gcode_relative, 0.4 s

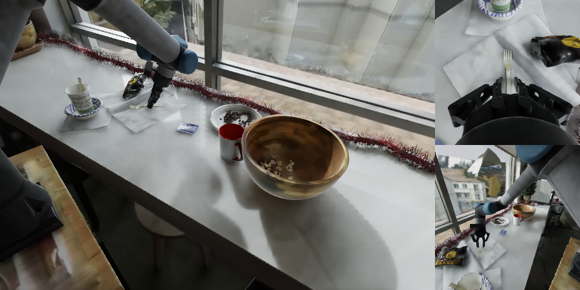R 542 309 27, -41 30 -86, 59 81 0, 30. Camera 137 -539 587, 52 53 -67, 73 -68 2

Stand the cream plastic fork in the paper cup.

G91 G1 X0.3 Y-0.6 Z0.1 A-0.2 B0.3 C0.0 S0.0
